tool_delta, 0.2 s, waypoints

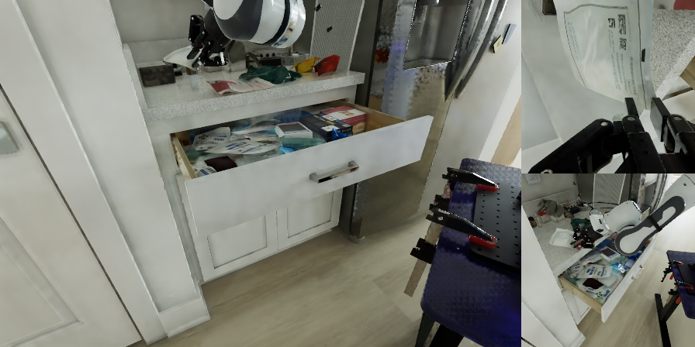R -180 71 731, -68 56 47, 45 83 -33, 19. Camera 194, -3 51 86, 100 6 0

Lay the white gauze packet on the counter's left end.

R494485559501513506481
